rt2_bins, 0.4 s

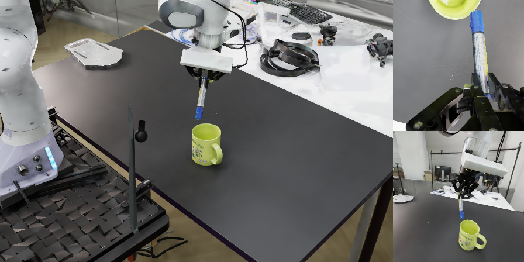R 481 -161 205, 13 23 -96, -60 79 11, 17. Camera -383 -1014 907, 57 58 -59, 72 -70 0

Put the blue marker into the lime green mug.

0 106 98 129 159 78 143 254
